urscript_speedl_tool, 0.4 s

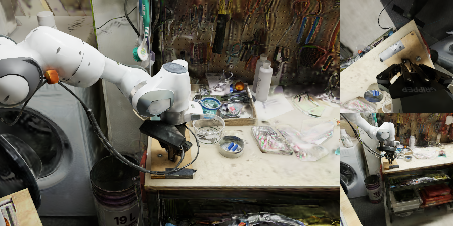R 11 880 932, -1 100 0, -82 0 57, 16. Camera 913, 0 60 80, 100 0 0

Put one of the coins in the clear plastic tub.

speedl(in_tool([-0.071, -0.010, -0.114, 0.00, 0.00, 0.01]), a=5)
rq_move(255)
